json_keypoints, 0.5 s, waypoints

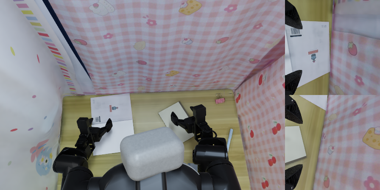R 361 -181 165, 71 26 -65, 26 -96 -10, 92. L 353 237 83, 74 -21 -64, -11 -98 19, 92. Camera 51 11 1298, 33 0 -94, -4 -100 -1
{"right": {"points": [275.7, -212.4, 243.6, 346.4, -127.0, 170.9, 375.9, -234.9, 159.7]}, "left": {"points": [263.2, 261.5, 159.4, 346.4, 182.0, 93.7, 358.7, 291.7, 72.6]}}

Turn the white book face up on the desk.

{"right": {"points": [275.3, -151.4, 223.3, 339.9, -60.1, 152.3, 369.2, -166.5, 131.1]}, "left": {"points": [257.7, 274.2, 155.0, 339.5, 192.3, 90.4, 349.8, 300.9, 63.5]}}
